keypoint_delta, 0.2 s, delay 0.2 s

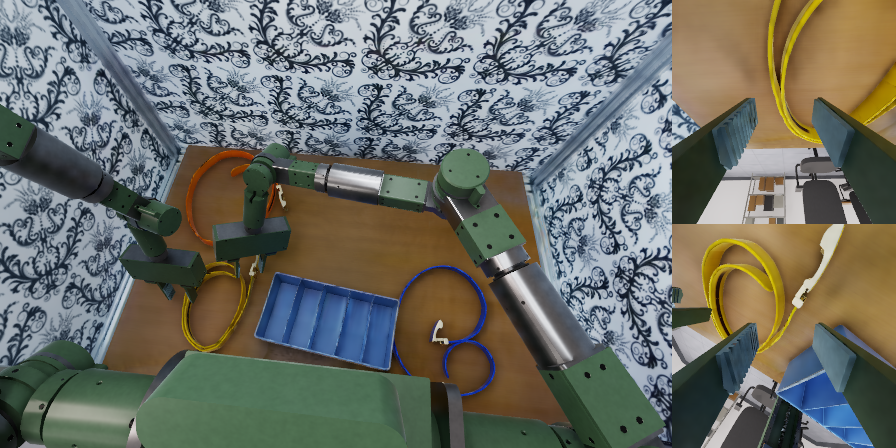R -209 727 241, -25 92 -29, 89 34 31, 51. L -374 759 185, -3 95 -32, 99 -1 -13, 51. Camera 829, 0 90 44, 100 0 0

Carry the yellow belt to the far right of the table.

R495515496493497495509503503 L497510498497499501508500497
